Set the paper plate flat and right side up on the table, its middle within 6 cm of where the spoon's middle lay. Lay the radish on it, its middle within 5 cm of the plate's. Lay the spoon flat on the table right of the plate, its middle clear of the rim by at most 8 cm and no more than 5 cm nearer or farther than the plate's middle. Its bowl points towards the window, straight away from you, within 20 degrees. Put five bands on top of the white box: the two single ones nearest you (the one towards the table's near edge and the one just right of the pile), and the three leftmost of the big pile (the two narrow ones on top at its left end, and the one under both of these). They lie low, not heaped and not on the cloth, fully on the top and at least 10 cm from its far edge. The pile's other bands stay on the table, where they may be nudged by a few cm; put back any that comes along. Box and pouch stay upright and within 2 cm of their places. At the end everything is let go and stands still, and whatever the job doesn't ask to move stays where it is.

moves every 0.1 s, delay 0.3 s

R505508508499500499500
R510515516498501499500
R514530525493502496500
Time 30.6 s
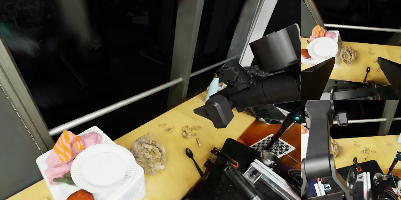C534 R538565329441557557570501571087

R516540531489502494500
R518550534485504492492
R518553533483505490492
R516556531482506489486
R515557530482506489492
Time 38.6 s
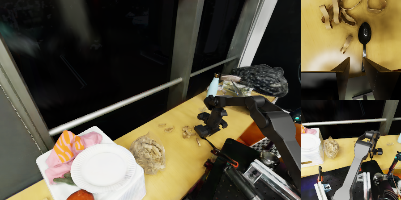C534 R580659386489599510592506539026

R457466458498516512500
R456468457498516512500
R455470456498516513500
R455471456498517513500
R455474455498517514500
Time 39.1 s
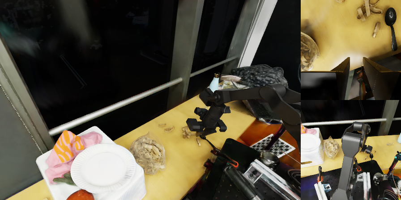C534 R558638367475596513596523513026

R455476454498517515500
R453478453498517517500
R453481453498518518500
R453485452499518519500
R452487452499518520500
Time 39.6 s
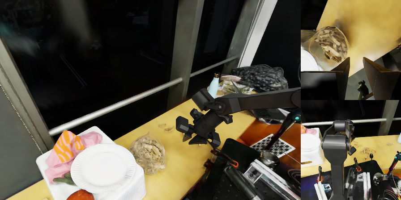C534 R535624346458588521588545485026

R451491451499518522500
R451492451500518523500
R451497452500518523500
R451501454500518523500
R454509461500516521500
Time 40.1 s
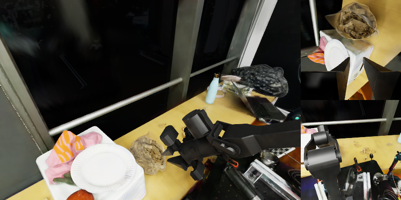C534 R510616323439570537558571461026

R458515468500513518500
R471518483500508511500
R481517494500504505500
R493511501
R498504500
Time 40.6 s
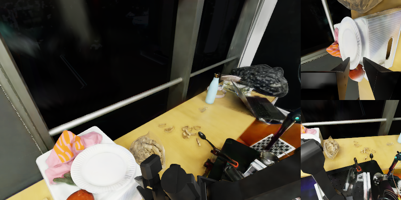C534 R488618305431546556519586452026

hold
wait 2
R494505506
R487510512500500499500
R485512514
R485511512
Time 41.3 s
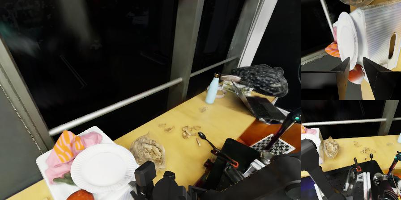C534 R484622304431545557516586452026

R487509510
R487507508
R493505504500500499474
R498502501500500499474
R500501500500500500488
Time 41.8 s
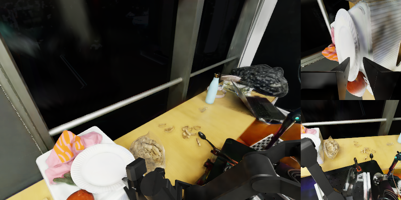C534 R478626310432545558516586451026

hold
hold
R501503500
R503492499
R506481499
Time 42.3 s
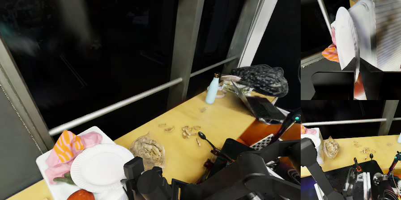C534 R476627311432545558515586452003

R508469499
R508462500
R507467501
R505473501
R502486501
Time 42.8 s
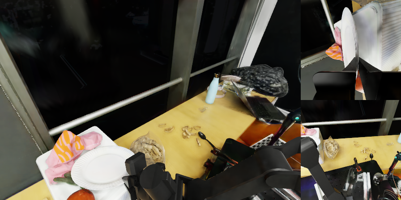C534 R478619311432546558516586451001

R500494501
hold
R500498500
R500498500
hold
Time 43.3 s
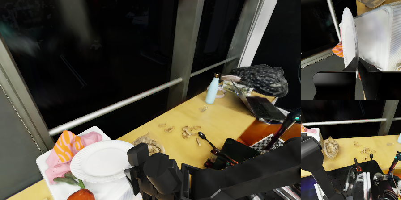C534 R480611311432546558516586451001

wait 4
R506490507500500499499
R512480512500499498499
R526472525501499496499
R536469534502498494499
R544471542503498492499
R547474544503497490499
R549477545503497489499
R549479545503496489499
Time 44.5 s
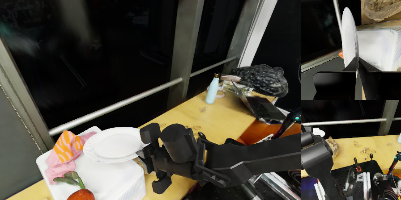C534 R491599322434549557522585453001

R550483545502495488499
R550484546503495487499
R551488546503494486499
R552492547502492485499
R552501546501488483499
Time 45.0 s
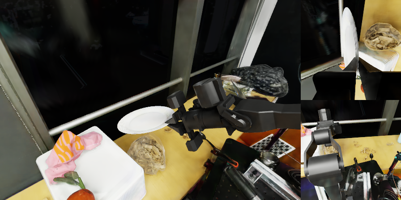C534 R515589345440559555541581458001

R552508544500484481499
R548526537499478479499
R544538532497473479499
R534552522494469481499
R526557515493467483499
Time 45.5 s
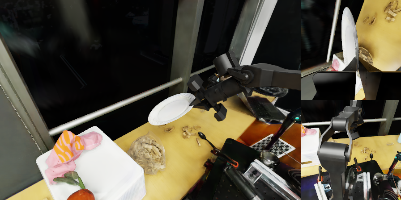C534 R541589367449574544570565472001

R512564506492467486499
R503567501492469487499
R489559496494477491499
R478550493496485494499
R477532493498493497499
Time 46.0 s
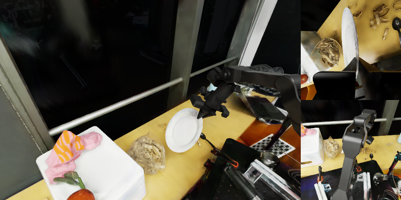C534 R555618373458591508591541512001

R482519494499497499499
R500516500500499500514
R512521503500499500506
R520529504498500500505
R525527509
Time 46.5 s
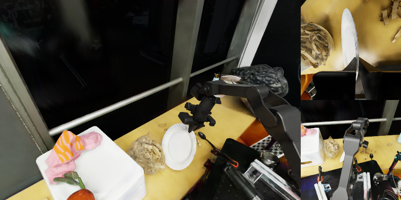C534 R549635371465594498590534527002

R523528509500500500507
R521530507
R518532506
R517532506
R516534505500500499504
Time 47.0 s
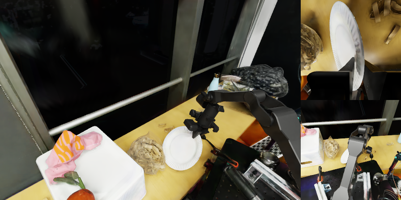C534 R557647373464593496590535527009

R514536505
R511532503
R506527501
R504522501
R504522500
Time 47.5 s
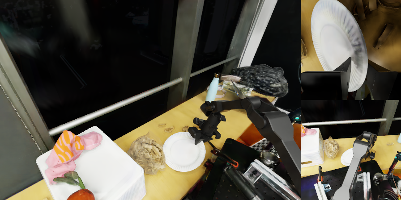C534 R566664376464593496589536527021

R503514499499500499515
R504506498499500499514
R505496499499500499510
R506486502
R507482503
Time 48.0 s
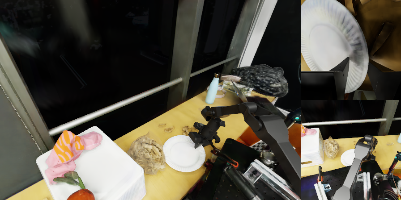C534 R568672377464593496590535527034

R507483502
R505489501
R502496501
hold
hold
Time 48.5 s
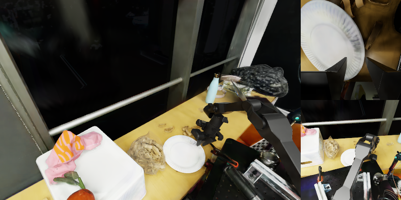C534 R571666377465593495590535526038

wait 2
R494491506502500499500
R487482512504501499500
R475473525510503497487
R465469535515505496487
R456478542521507496480
R451489544524508496489
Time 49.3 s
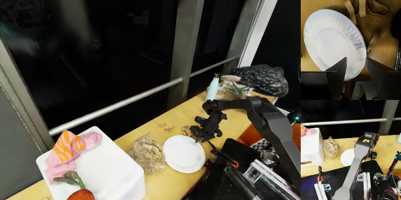C534 R568662381466594499590533528034

R453513539523509496483
R457530534522509497500
R471540521515507499500
R483540512509504499500
R494530506504502500500
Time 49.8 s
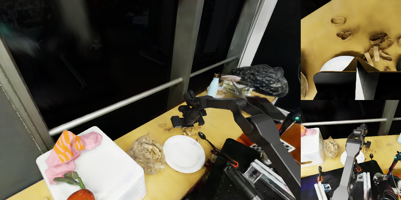C534 R545659401476589537595516525000

R498522503
R500511496
R502504491
R503501487
R503499488
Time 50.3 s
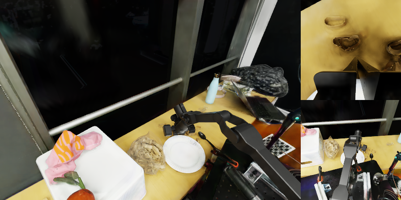C534 R539676405479585549597511522000

R504500488
R503501487
R503501487
R503501488
R502491495
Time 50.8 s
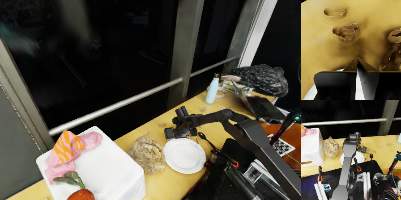C534 R540676399479585549597512522000

R499480501
R499474501
R501473499
R501485498
R501496499
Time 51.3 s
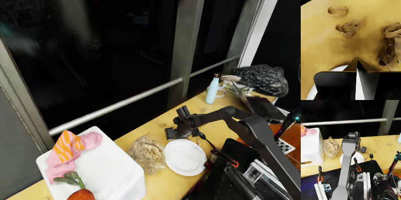C534 R541671397479585549597512522000

hold
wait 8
R503489496
R506479493499501500500
R519476490495503498500
R530477488492505496500
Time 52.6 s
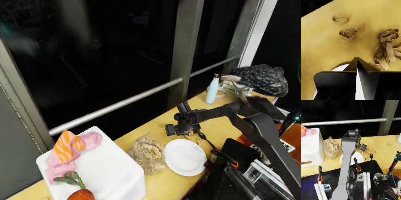C534 R541665396479585549597512522000

R548491487486509494515
R559503488482511492515
R557513491482511492525
R550520493484510493509
R529520497491506496506
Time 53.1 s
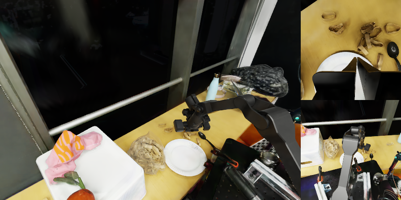C534 R555656391488592538599508512010

R513519500496502498500
R503510502
R500504501
hold
hold
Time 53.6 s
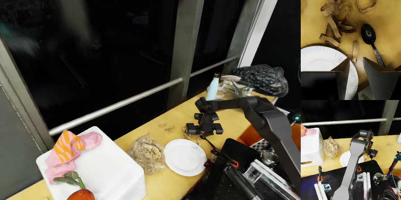C534 R572665389499598521600501499026

R500509502
R501519503
R500522504
R501520503
R500515503
R500513503
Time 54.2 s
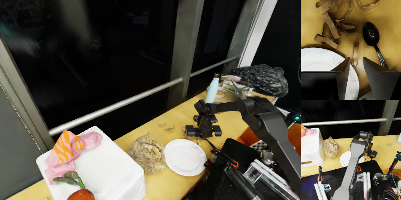C534 R572670389499598521600501499026

R500508502500500501480
R500503501500500500480
R500500500500500500493
hold
hold
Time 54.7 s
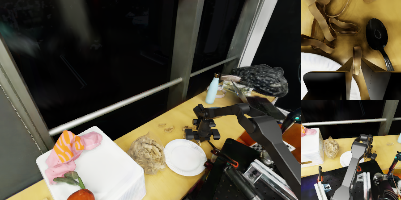C534 R572676390499598521600501499014

hold
R500491499
R500483499
R500477499
R500477498
R500486498
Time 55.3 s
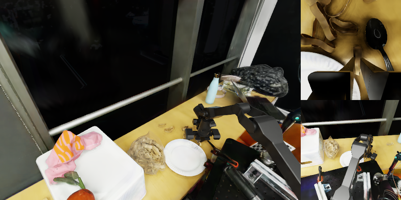C534 R572674390499598520600501499007

R499496499
hold
hold
hold
hold
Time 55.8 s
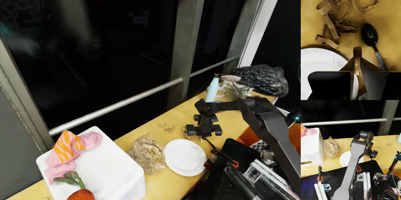C534 R572667390499598521600501499007

R499488498
R497477495501499500500
R489463485502496501500
R482456476502493501500
R473458465502490501500
R468462459503488501500
R465468454503487502500
R463470454503486502500
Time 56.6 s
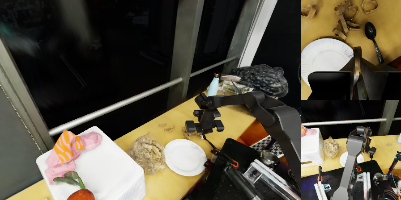C534 R569655384498597522600502504007

R462472453503486502500
R461474453503486502500
R459476454503486502500
R457477455503485502500
R455479456503485502500
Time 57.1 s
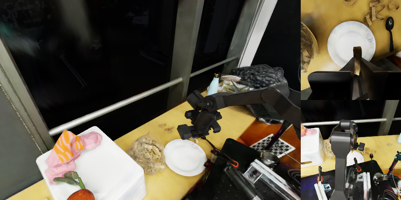C534 R550636360488596526596504529007

R453480457503485501500
R450482460503485501500
R449484461502485501500
R446486464502485502500
R445489466502485502500
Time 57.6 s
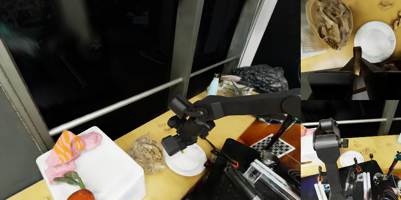C534 R528625338478594527584504554007

R442491468502485501500
R441493470502484501500
R441498472502485501500
R441502474502485501500
R443512477502486501500
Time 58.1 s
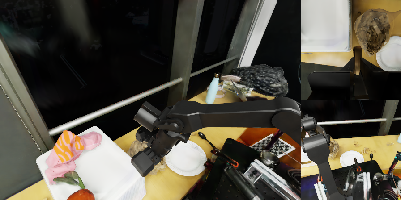C534 R501620321469592523567504574007

R445520479502487501500
R460527487501492501500
R473529492501495500500
R486524498
R492518499
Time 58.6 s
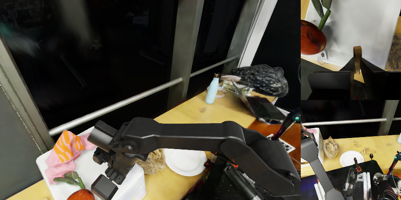C534 R474627309463591518547502588007

R497508500500500501519
R499502501500500501519
R500500500500500500510
hold
hold
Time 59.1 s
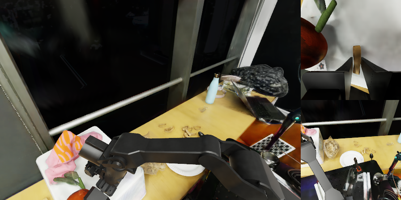C534 R468636308463591517545502589022

hold
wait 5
R507490500
R515480500
R533476509500501500500
R548478518500502499500
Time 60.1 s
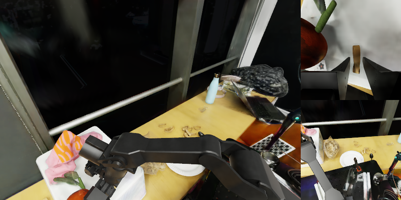C534 R469636308463591517545502589025

R558489527500503499500
R560496531
R560502534501503500500
R559505536501503500500
R556509538
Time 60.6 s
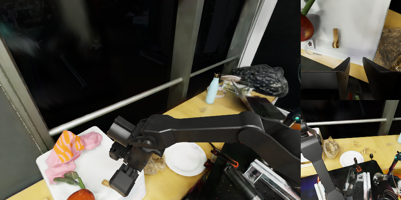C534 R486626314464591518547501588025

R555510541500502500500
R552513543500502500500
R551515545501503500500
R548518547
R545520549501502500500
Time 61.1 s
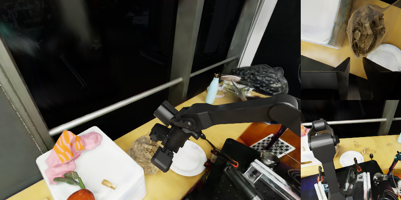C534 R518629335464591520551501586025

R542522551
R539523551
R537524553500502501495
R536525553501502501495
R535528553
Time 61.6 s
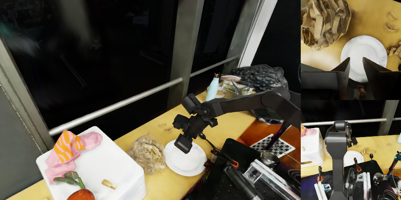C534 R541638359465591522554501584025

R533529553
R528530549500501501500
R522529544
R512525530
R504520517
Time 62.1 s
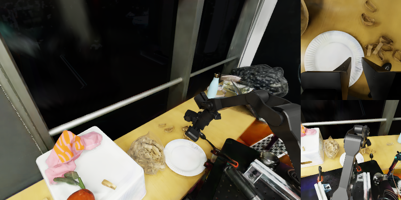C534 R557651383464590523556501583021

R500511507
R500504502
hold
hold
hold
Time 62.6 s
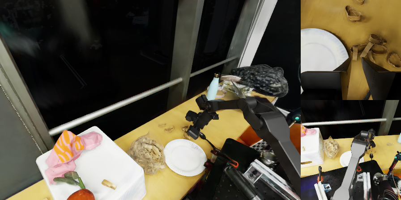C534 R563663396463590523557502582021

R496509503
R494518505
R493521505
R494519504
R495515504
R497514503
R498508501500501500485
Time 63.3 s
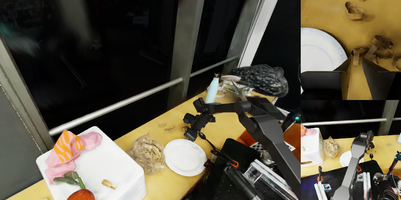C534 R560669397463590523556502583021

R500502500500501500485
hold
hold
hold
hold
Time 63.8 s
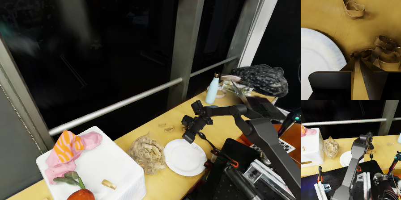C534 R559673398463590523557502582006

R501492499500500500505
R501483499
R504480497
R506480495
R505489496
R501496499
hold
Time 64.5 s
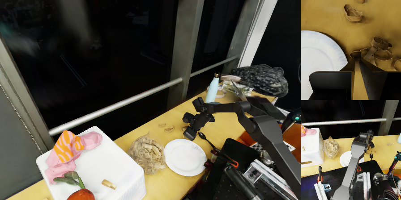C534 R560667397463590524557502582006

hold
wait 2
R499488497
R498477494
R493462483
R488454473500499500500
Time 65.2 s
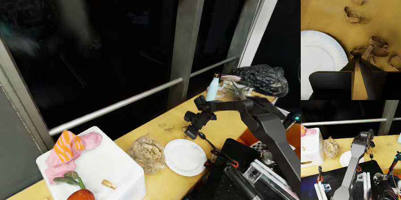C534 R561664397463590523557502582006

R482455461499498500500
R479458454
R477464449499498500500
R475467448
R472470447499499501500
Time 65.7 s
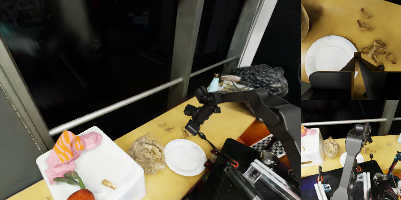C534 R555644385463590522555502583006

R470471447499499501500
R467473448
R464475450499499500500
R459479451
R456481453500499500500
